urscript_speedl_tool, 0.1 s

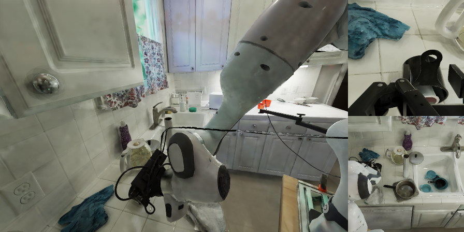R -155 416 351, -74 51 43, 41 -16 90, 50. Camera 530, -2 36 93, 100 6 0

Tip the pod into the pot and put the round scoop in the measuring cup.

speedl(in_tool([0.003, 0.001, 0.030, 0.00, 0.00, 0.00]), a=5)
rq_move(109)
